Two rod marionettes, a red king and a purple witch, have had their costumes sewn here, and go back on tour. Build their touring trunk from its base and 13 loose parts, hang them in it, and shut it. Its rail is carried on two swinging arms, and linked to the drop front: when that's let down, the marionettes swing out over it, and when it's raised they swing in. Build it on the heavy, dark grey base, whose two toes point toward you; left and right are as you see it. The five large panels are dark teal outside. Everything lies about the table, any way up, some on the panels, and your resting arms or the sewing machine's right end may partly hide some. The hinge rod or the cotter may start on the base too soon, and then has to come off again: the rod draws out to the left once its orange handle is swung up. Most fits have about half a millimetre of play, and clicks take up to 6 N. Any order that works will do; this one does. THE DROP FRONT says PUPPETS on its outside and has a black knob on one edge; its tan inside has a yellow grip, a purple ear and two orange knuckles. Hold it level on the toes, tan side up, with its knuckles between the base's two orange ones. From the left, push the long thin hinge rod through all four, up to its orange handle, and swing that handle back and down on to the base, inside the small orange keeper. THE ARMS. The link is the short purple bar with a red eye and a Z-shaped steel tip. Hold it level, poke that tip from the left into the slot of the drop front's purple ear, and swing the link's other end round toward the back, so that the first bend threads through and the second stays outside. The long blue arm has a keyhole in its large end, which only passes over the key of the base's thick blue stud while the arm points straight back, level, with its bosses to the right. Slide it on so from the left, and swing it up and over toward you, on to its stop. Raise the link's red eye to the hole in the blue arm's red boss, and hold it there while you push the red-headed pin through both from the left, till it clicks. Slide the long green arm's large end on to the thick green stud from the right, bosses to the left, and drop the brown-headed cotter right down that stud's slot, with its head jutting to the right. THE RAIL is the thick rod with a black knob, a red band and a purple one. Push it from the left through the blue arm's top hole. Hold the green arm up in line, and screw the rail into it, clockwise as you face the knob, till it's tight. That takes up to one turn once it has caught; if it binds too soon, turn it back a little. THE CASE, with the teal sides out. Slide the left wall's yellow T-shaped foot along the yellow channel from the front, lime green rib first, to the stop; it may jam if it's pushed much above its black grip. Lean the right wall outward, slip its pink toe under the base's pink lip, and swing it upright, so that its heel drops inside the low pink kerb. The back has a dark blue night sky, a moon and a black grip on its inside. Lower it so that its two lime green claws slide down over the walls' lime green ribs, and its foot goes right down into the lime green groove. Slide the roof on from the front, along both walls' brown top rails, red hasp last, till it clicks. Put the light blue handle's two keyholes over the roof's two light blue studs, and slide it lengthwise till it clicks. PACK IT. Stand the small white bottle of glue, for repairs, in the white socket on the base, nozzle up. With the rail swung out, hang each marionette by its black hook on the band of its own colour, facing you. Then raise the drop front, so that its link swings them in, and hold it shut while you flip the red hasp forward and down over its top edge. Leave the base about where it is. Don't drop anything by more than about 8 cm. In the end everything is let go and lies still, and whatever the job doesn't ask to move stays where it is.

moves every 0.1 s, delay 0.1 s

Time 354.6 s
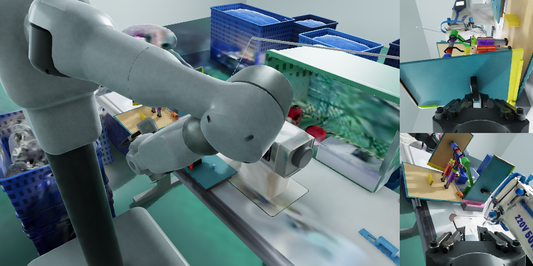C535 R480643454509544589585449516023e515550331 L443648555596499470501600500013e344571536

L502502500
L502502500
L502502500
L502502500
L502502500
L502502500
L502502500
L502502500
L500502499
L498501498
L496500498
L495500497
L496499499
L498499500
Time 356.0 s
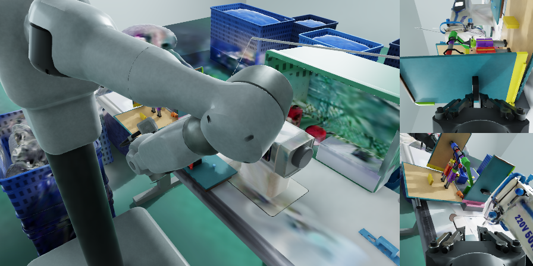C535 R480643454509544589585449516023e515550331 L442648554596500471500600500012e344571536

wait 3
L498500499
L496500498
L497501498
L497502497500501501500
L497503496
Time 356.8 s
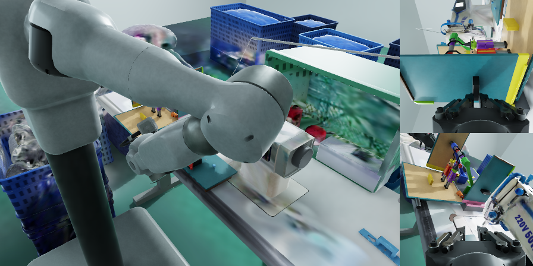C535 R480643454509544589585449516023e515550331 L441648553596499471501600500011e343570536

L497503496
L498502498
L498502499
L499502499
L499502499
L499502499
L499502499
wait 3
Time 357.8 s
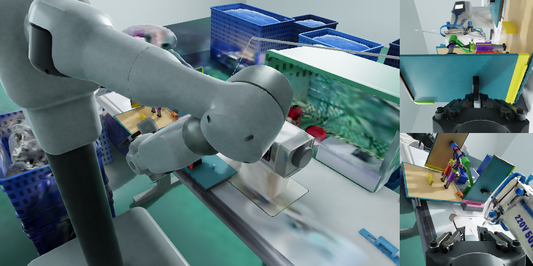C535 R480643454509544589585449516023e515550331 L440649552595500470500600500011e343570536

hold
L502500502
L503500503500499499500
L506500504
L508499503
L507498504
L507497506
L508497505
